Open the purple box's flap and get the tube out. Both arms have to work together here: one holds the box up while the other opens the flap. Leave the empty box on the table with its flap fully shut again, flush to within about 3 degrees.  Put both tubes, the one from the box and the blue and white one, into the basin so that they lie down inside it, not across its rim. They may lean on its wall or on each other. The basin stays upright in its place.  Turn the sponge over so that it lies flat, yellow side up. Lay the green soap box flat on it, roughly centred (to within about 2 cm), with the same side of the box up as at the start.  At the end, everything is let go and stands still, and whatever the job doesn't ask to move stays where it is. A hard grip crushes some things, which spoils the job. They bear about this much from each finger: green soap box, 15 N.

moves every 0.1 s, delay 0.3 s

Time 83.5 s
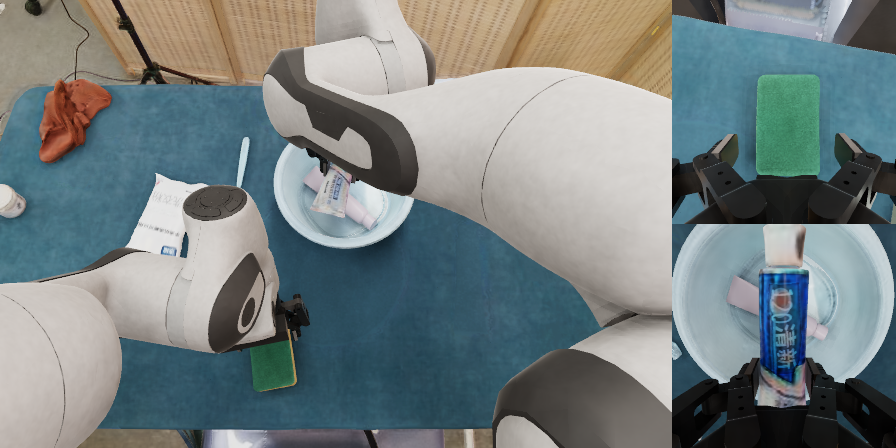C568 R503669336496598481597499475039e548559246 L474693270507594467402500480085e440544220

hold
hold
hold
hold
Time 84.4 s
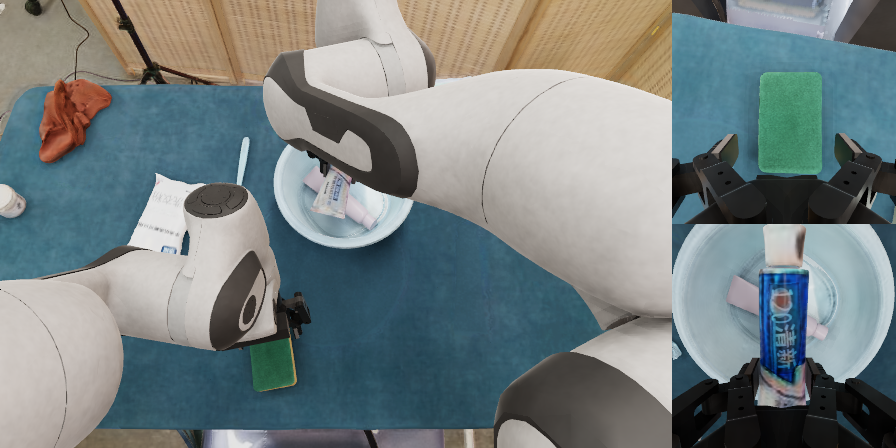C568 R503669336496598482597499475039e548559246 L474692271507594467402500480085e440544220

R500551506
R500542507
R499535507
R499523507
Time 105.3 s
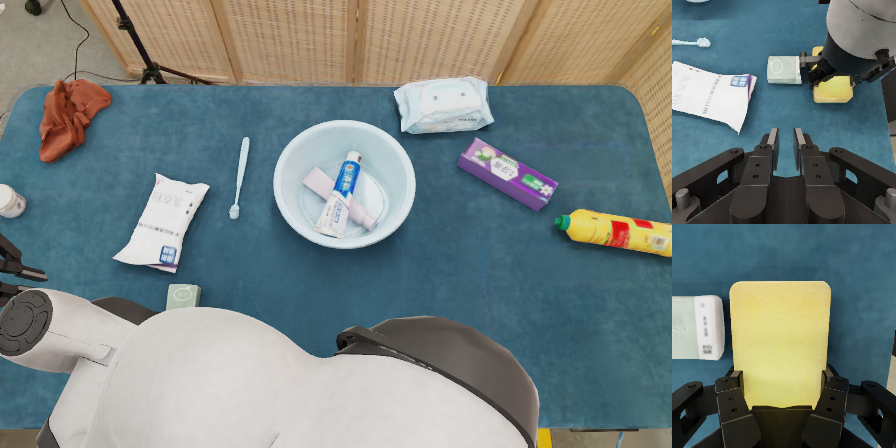C568 R423703265502600498500498400057e509568233 L392664287550586501500500400014e420541208

R489497499503499502490
R491498499502499502490
R493499499502499501528
R496499500501500501528
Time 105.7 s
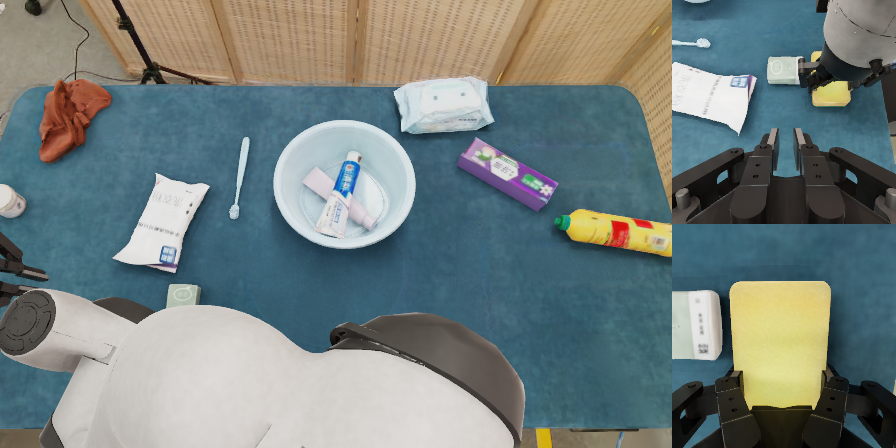C568 R422704265502600498500498400057e508569234 L392664287550586500500500400014e420541208

R498500501501500500528
R499500501500500500521
R500500501500500500509
hold
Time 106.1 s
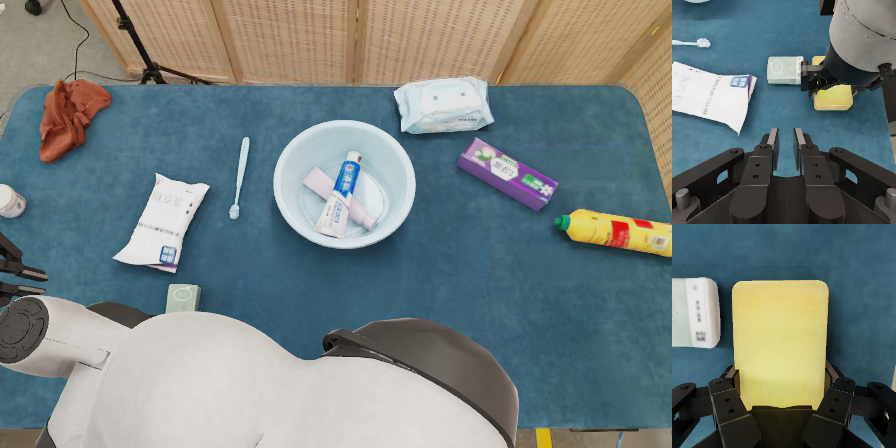C568 R420704264500600500501500400070e507569233 L392664287550586500500500400014e420541208

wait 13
R501483500
R501466500
R502444501500500500460
R505426501500500501460
R524438513499500507460
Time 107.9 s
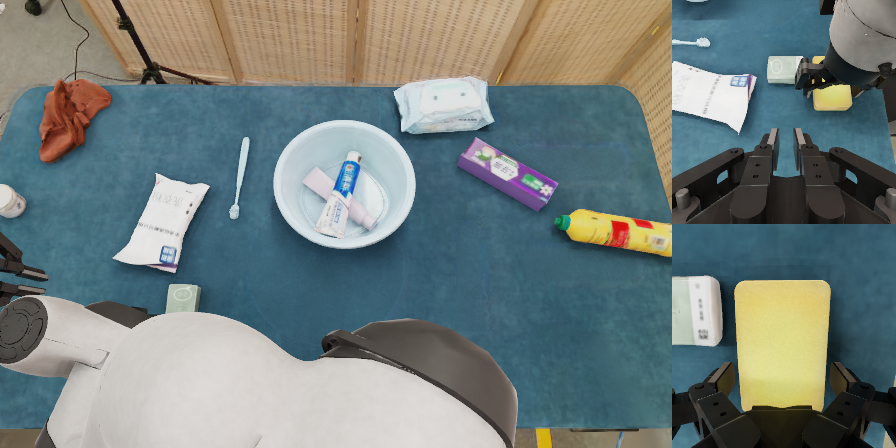C568 R420704265500600500501500400084e507569233 L392664287550586500500500400014e420541208

R543459524499500513460
R563488533498500517460 L516515501
R575510537498500519471 L532531501
R573519532498500518485 L550548501
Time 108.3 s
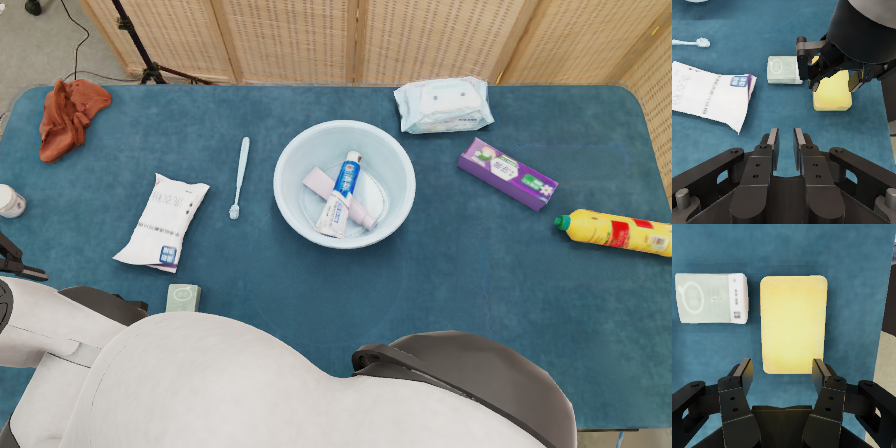C568 R418687269496600502500502400048e514563231 L392664287551586500500500400014e420541208

R564518527499500517500 L562562500
R548511517500501514500 L563564498
R535507511500500511500 L558562496
R519503502500500507500 L544550496502501502500
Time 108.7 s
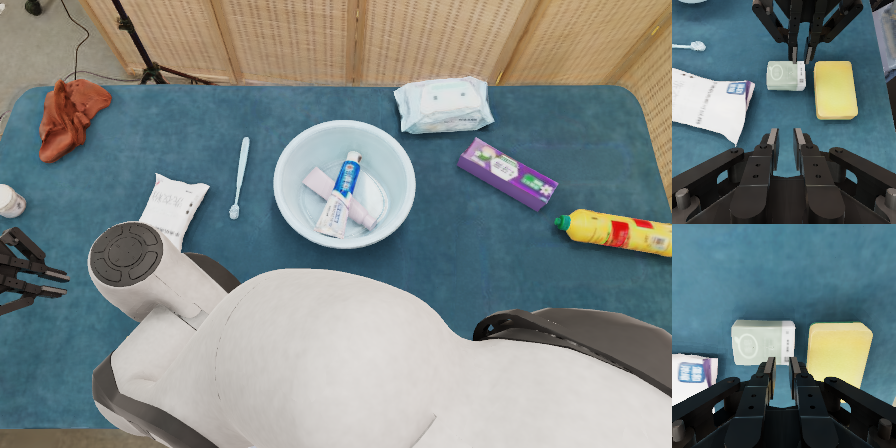C568 R436689283478597500500500400014e526557234 L400671288551586499500499400014e420542211

R509502497499500504500 L532539497502501502500
R502501493 L517523498503501502500
R500500492 L506512498503500502500
R501500493 L500504498504500502500
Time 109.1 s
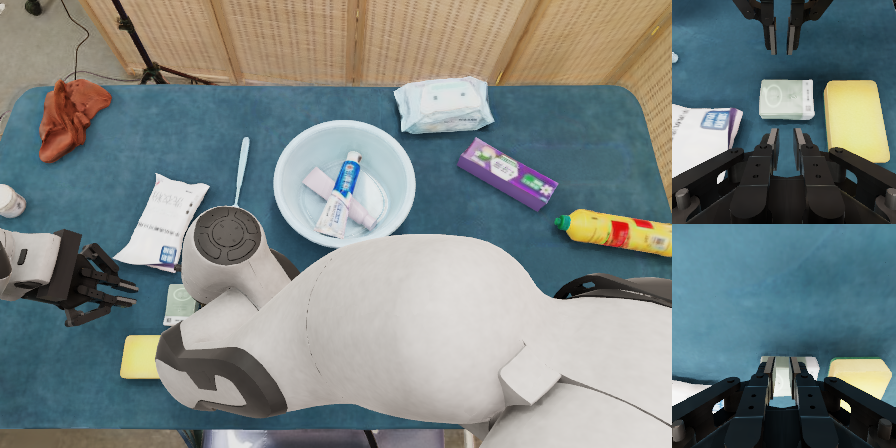C568 R447691289468595501500501400014e535557239 L417688288552586497500497400014e422544221

R503501494 L498501499504499501500
R504501496 L499500499504499501500
R504501497 L499500499504499501500
R504500498 L499500497503500501500
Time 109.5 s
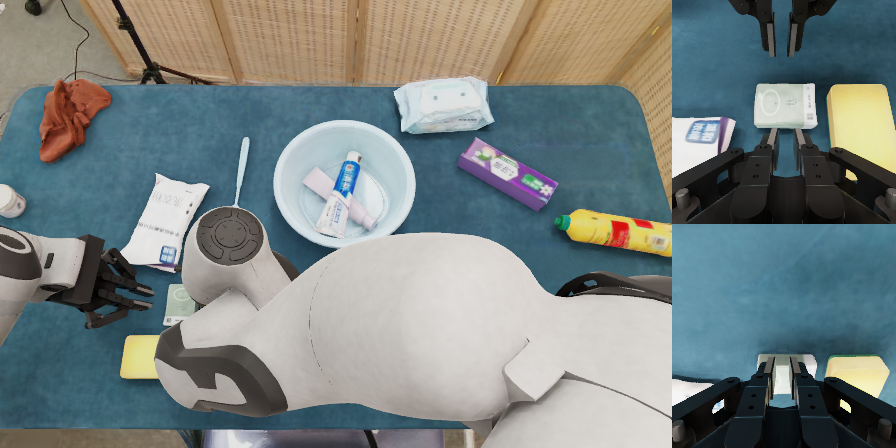C568 R446691288467594500500500400014e535557239 L421692287551586496499496400014e423545225

R502499499 L500500496
R502498500 L501499496
R501497501 L502497498
R501497501 L501496500
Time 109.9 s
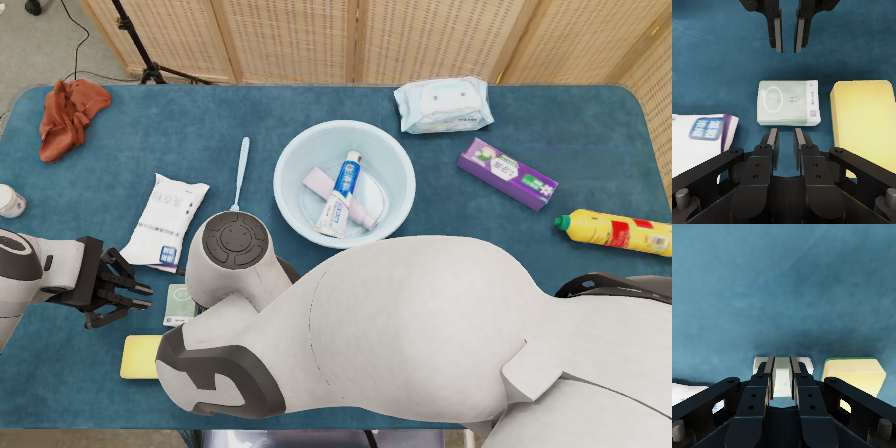C568 R447692287466594500500500400014e535557239 L420693288550586498499499400014e423545225

R501497501 L501496501
R501498500 L500497501
R501498500
hold
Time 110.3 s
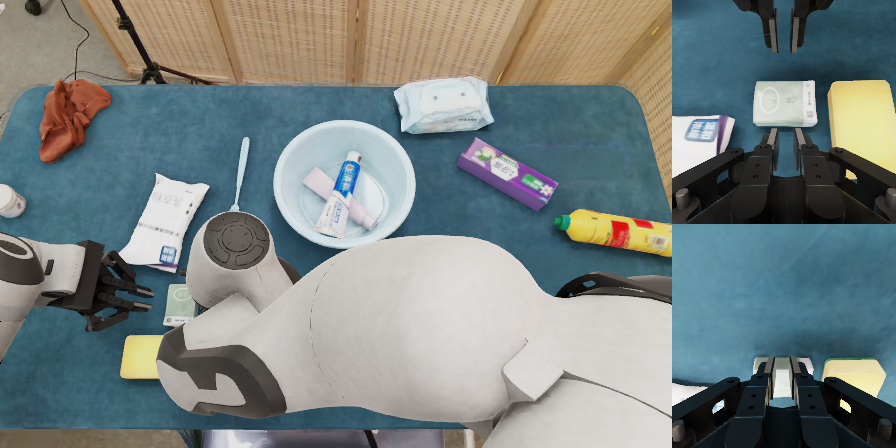C568 R447692287466594500500500400014e535557239 L420692287550587499499500400014e423545224

hold
hold
hold
hold
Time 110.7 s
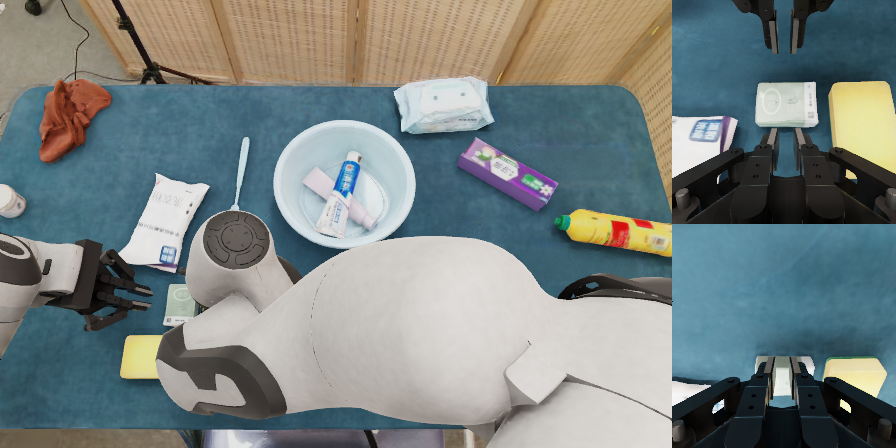C568 R447691287466594500500500400014e535557239 L420692287550586500499500400014e423545223

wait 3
R499503500 L500504500
R498505501 L500507500
R497508501 L500510501
R495511501 L500513501
R494514502 L500515502
R493516503 L499516503
R492518503 L498516505
R492517504 L497514506
R490518506 L497514506
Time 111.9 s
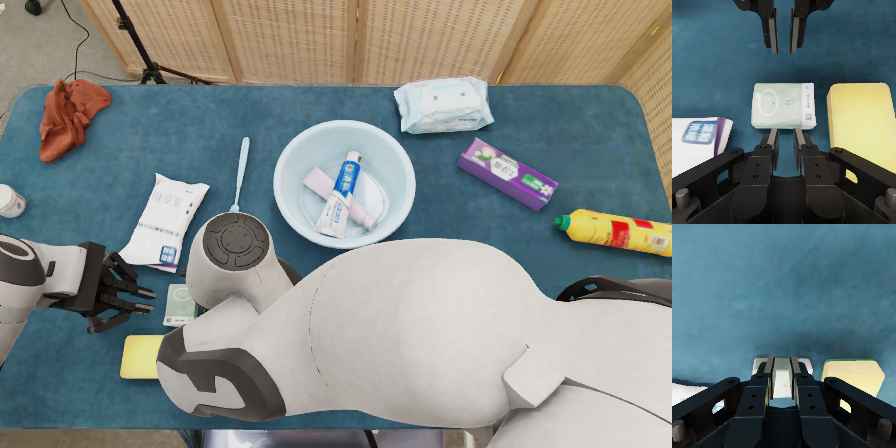C568 R448692287467594500500500400014e535557239 L421693287551586499499499400014e423545224

R490518507 L497514507
R489519508 L497515508
R488520508 L497516508
R487520508 L497516508
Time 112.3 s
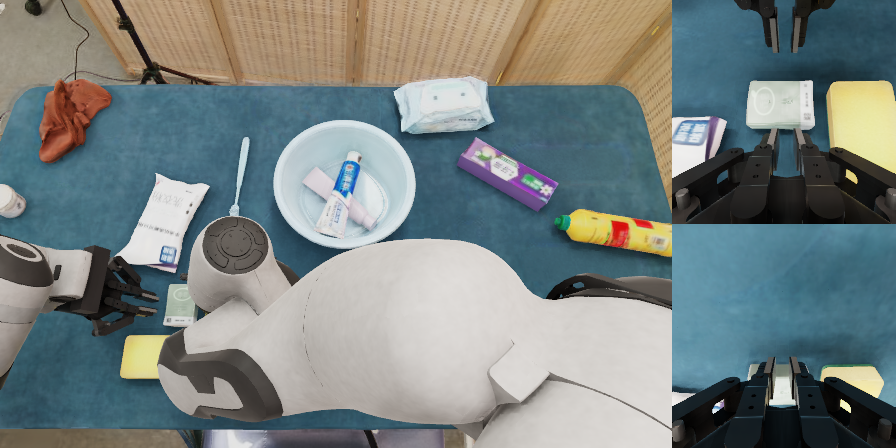C568 R448694286468595499500499400014e534558239 L422696286551586499500499400014e423546227

R487520509 L497516508
R487517509 L496513509
R488514509 L496511509
R488512510 L495508509
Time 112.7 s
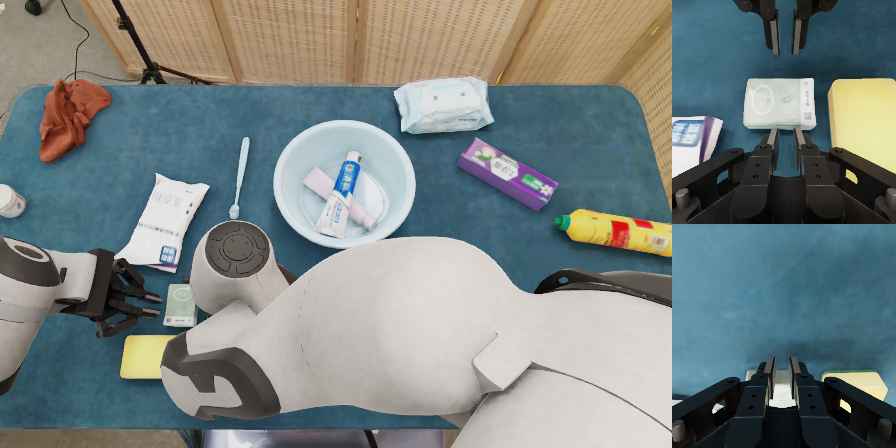C568 R448697285468595499500499400014e533559241 L422698286551586499500499400014e423547229

R489510510 L495507509
R489510510 L495506508
R490510509 L496506508
R491510507 L496506507
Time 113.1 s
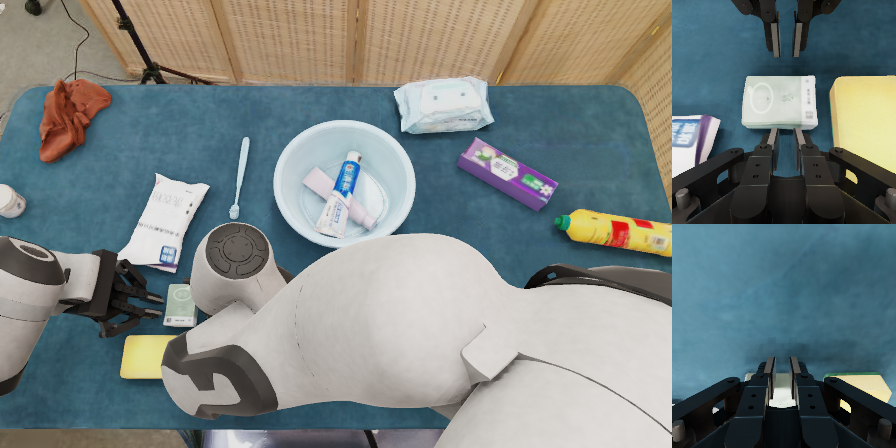C568 R447698285467595499500499400014e532560242 L422700286551586498499498400014e423548231

R493509505 L498505505
R496506503 L499503503
R498501501
R500497500
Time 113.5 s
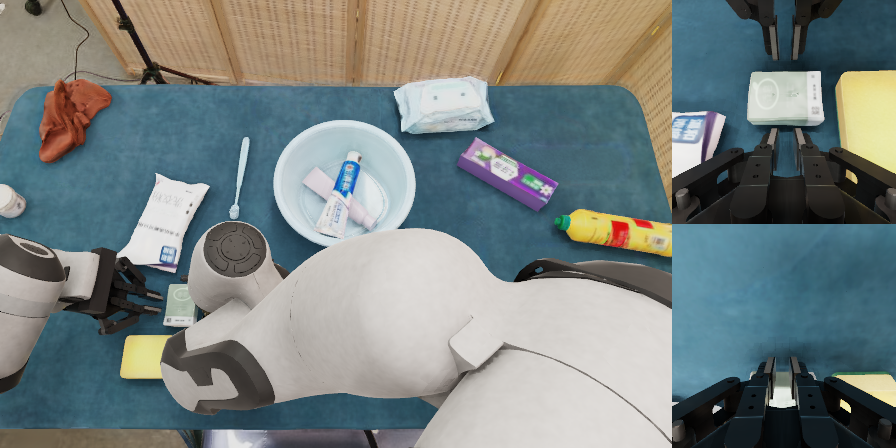C568 R446700287467594500500500400014e531562243 L421701287550586499499500400014e423549232

R501495499 L500498499
R502495499 L500498499
R502496498 L500498499
R503496498 L500498499
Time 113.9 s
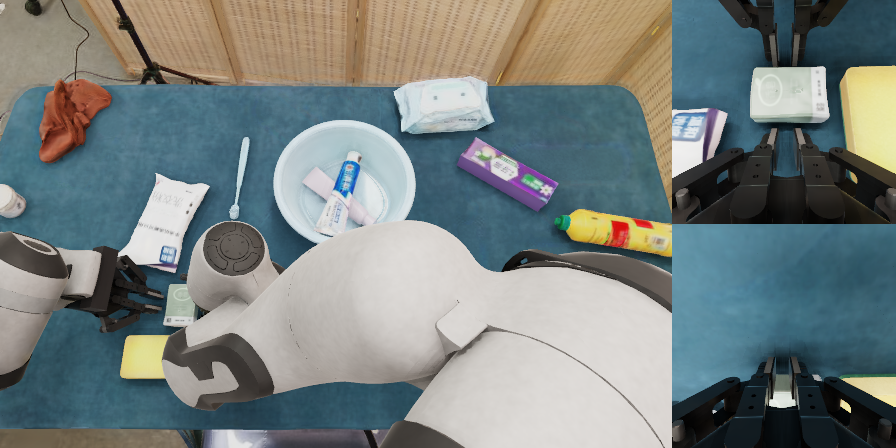C568 R444702288466594500500500400014e530564245 L421702288550586499499499400014e423550234

R503496498 L500498499
R503496498 L500498499
R503497498 L501498499
R503498497 L501498499
R503500496 L501498499
R504501496 L501498499
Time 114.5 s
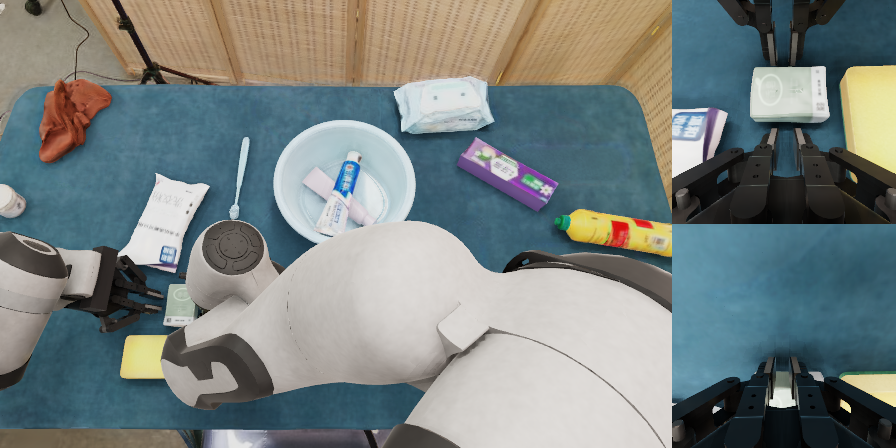C568 R444701289466594500499500400014e530564245 L421702288550586499499499400014e423550234

R503501496 L501498499
R502500498 L501498499
L501498498
L501498498
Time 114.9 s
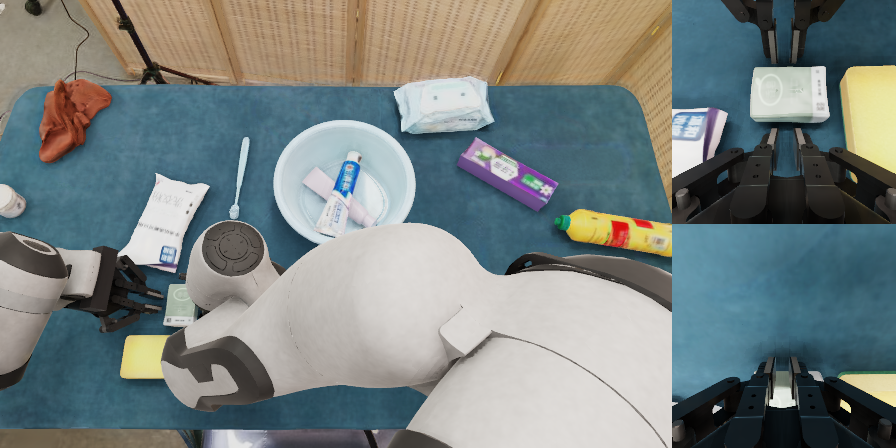C568 R444701288466594500500500400014e530563244 L421702288550586499499499400014e423550234

L501499498
L501500498
L500500498
hold
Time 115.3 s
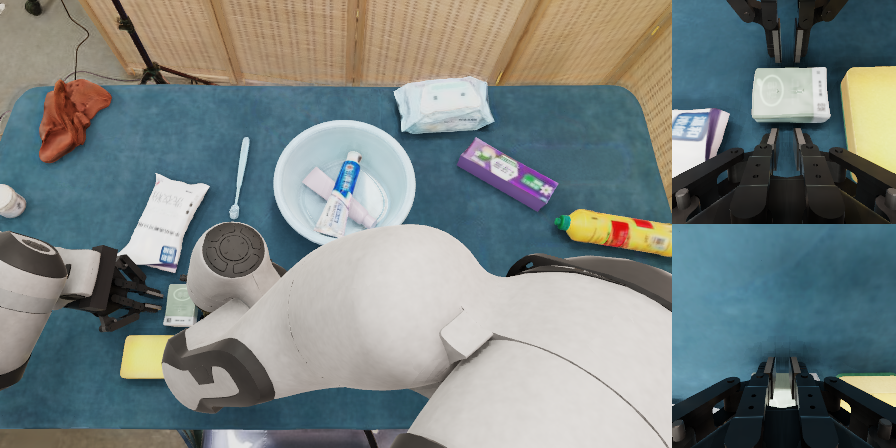C568 R445701288467594500500500400014e530563244 L421701288550586499499500400014e423549233

R498500500 L501500499
R498500500
R498500500
R498500500
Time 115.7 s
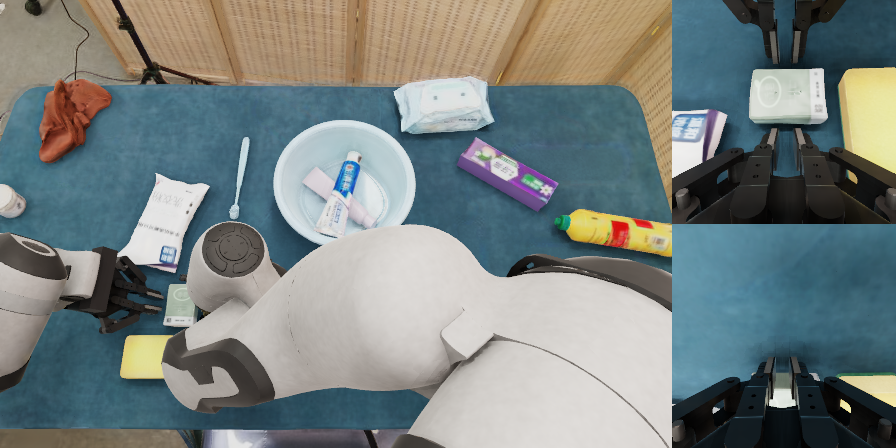C568 R445701287467594500500500400014e530563244 L421701288550586499499500400014e423549233

R498500501
R498500501
R498501501
R498501501
R485501501 L506500501
R484501501 L507500501
R485501502 L506500500
R488503503 L505500500
R491504505 L505500500
R491504505 L506500500
R491504505 L506500500
R491504505 L506500500
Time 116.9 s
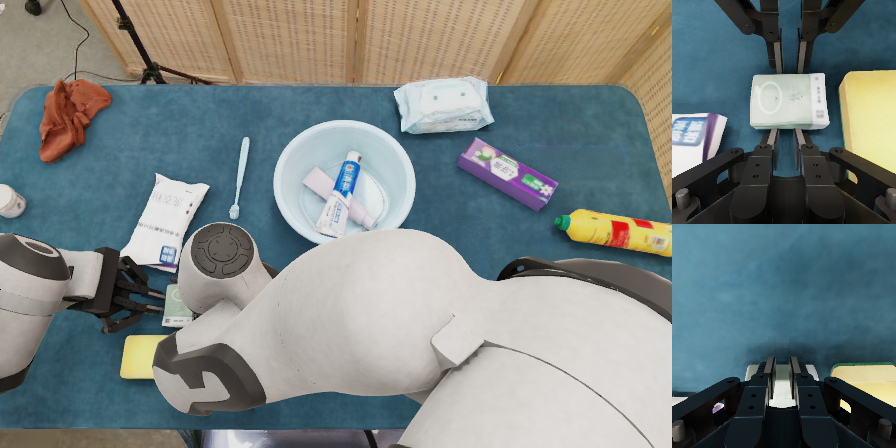C568 R442700287467594500500500400014e529563243 L422701288550587500499500400014e423549233

R492504505 L506500499
R492504505 L506500499
R492504504 L506500499
R492504504 L506500499
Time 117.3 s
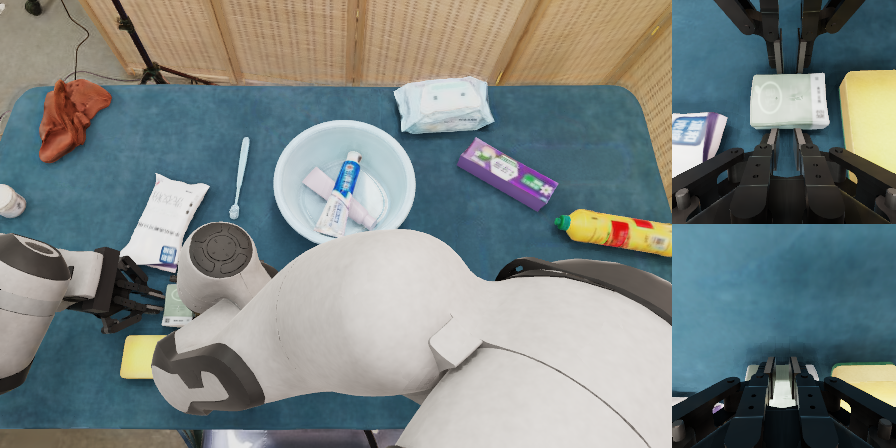C568 R442700287467594500500499400014e529563243 L422701288550587500499500400014e423549233

R491503503 L506499499
R492503503 L506499499
R492491503 L506488499
R492480503 L506476499
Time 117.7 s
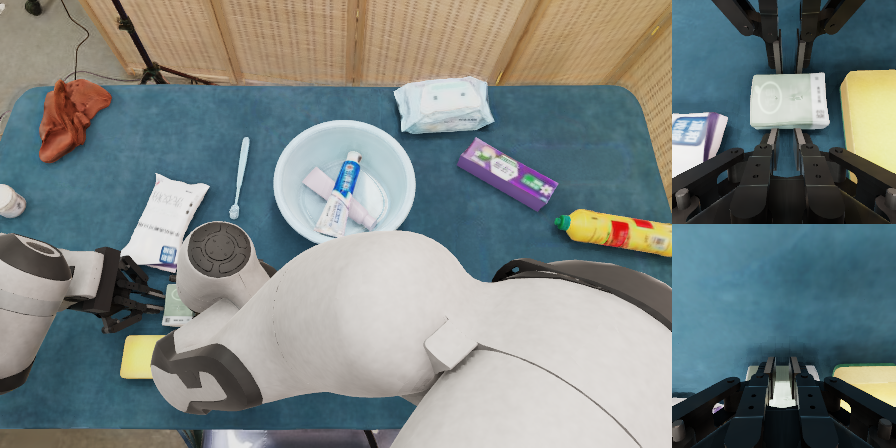C568 R442700287468595500500500400014e528563243 L422701288549587500499500400014e423549233

R492468503 L506465498
R491458501 L506456496
R489455489 L503456484
R486457477 L501460473497499497500
R483468463 L497472458497499497500
R482479452501500503500 L496483447496500497500
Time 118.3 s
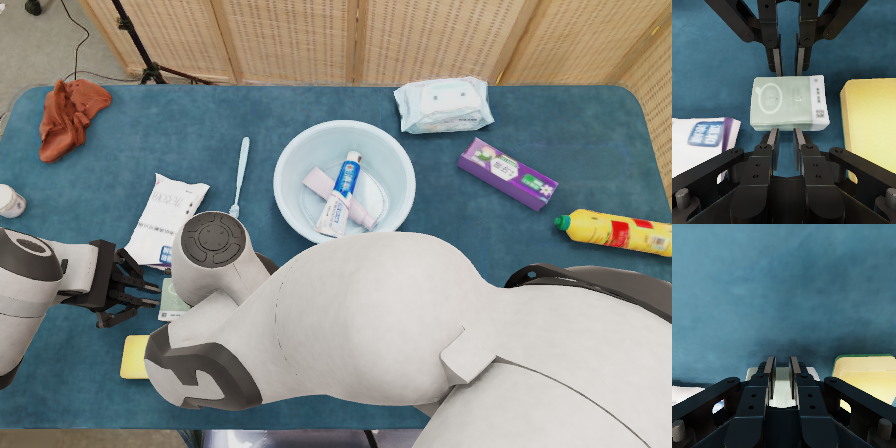C568 R442696288468595500500500400014e530561242 L422696289548588501499502400014e424546227

R482488447501500503500 L496491443496500497500
R482491447501500503500 L496495443496500497500
R483492455502501504500 L497496451497501497500
R484491462502501504500 L498495459498501497500
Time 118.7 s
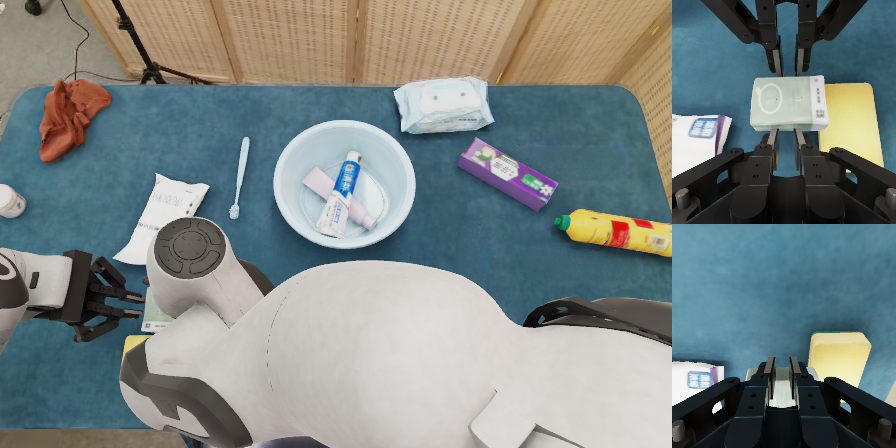C568 R439688282469595499500499400014e531556235 L419687283548588503500503400014e424542214

R487490476502501504500 L501495472498502497500
R489490486502501504500 L503495483498502497500
R491489493502502504500 L505495490499503497500
R491490496502502504500 L505496493498503497500
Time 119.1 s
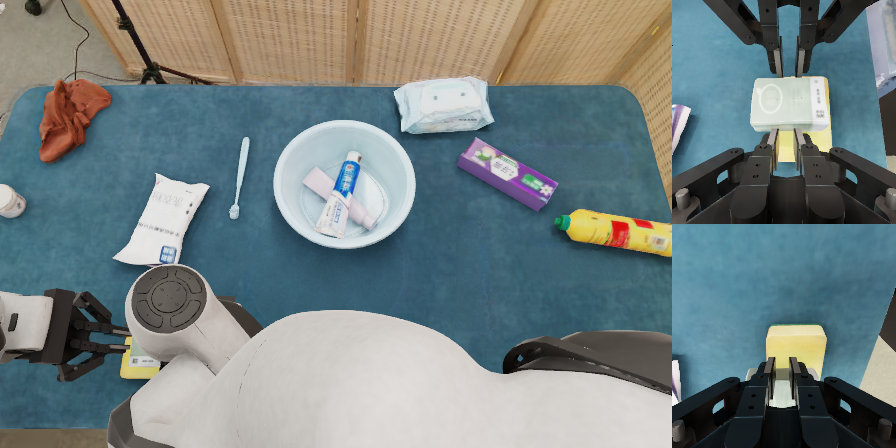C568 R436688268469595498501498400014e529554230 L416687269548588502502501400014e423540204

R491490496502502504500 L505496493498503497500
R491490496502501504500 L505496493498503497500
R491490496502501504500 L505496493498503497500
R491490496502501504500 L505496493498502497500
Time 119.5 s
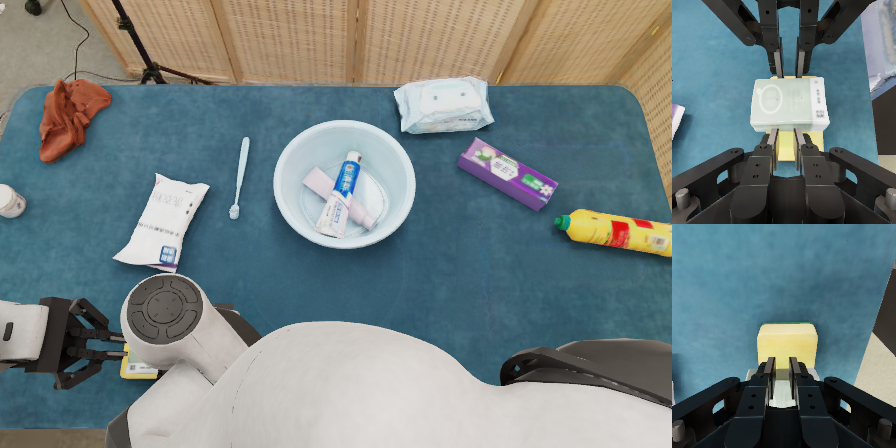C568 R436688266469595498501498400014e528553229 L416687267548588502502502400014e423540202

R490496496502501504500 L504503492498502497500
R490502495502501504500 L504510492498502497500
R489508494502501504500 L503517491498502497500
R488513495502501504500 L502523491498502497500
R487517495502501504500 L500528492497502498500
R486519496502501504500 L499531493497502498500
R486513498502501504500 L500525494497502499500
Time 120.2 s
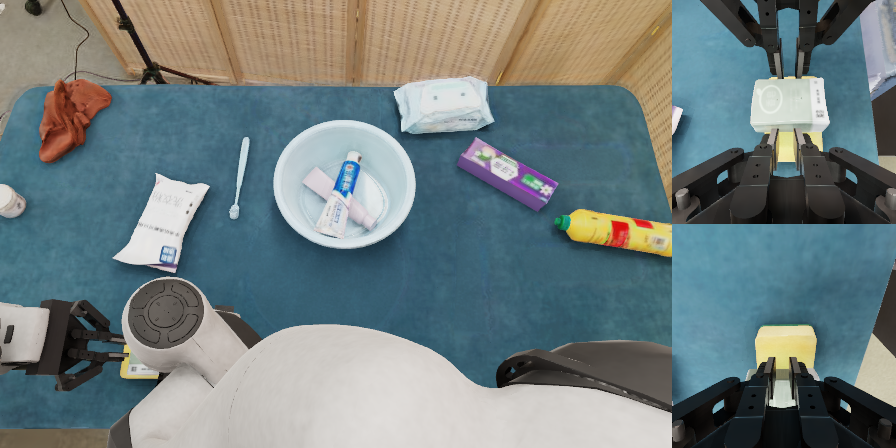C568 R436689266470595499501499400014e528553229 L416688266549587503501502400014e423540203

R486507500502501504500 L500518497497502498500
R487500502502500504500 L500511499497502498500
R487497503502500504500 L501507500497502498500
R487497504502500504500 L501506500497501498500
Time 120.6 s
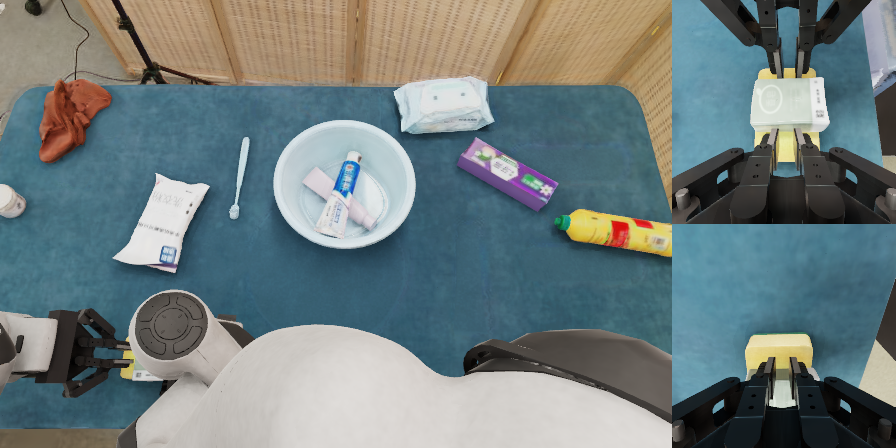C568 R436694264470595499500499400014e525556230 L416693265549587503501503400014e422541209

R487497504502500504500 L501506500497501498500
R487497504502500504500 L501506500497501498500
R487497504502500504500 L501506500497501498500
R493497503502500504500 L495506500497501498500
R500497504502500504500 L489506500497501498500
R506491503502500504500 L483500500497501498500
R513486503502500504500 L477495500497502498500
R518468502502500503540 L475476499497502498540
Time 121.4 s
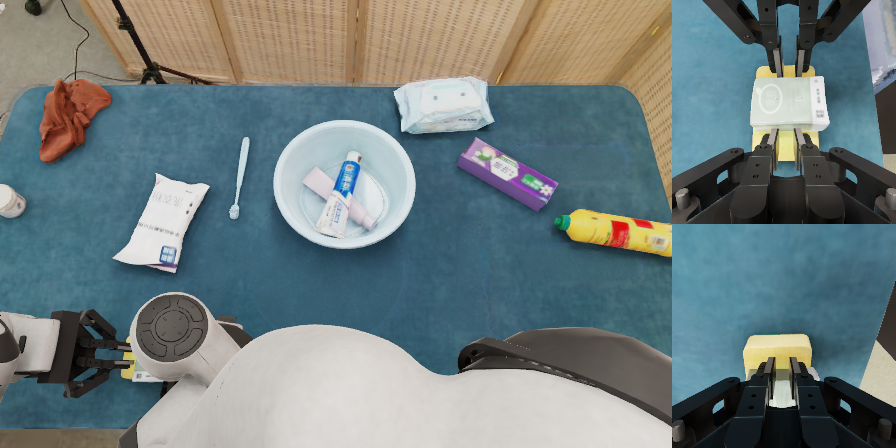C568 R436695263470595499500499400014e524556230 L416694264549587502501502400014e422541210

R524452501502499502540 L472458500498501498540
R528436500502499500540 L471438502498499499540
R533427498502499499540 L472424502500497499540
R534431498503499497540 L474423501500497500540
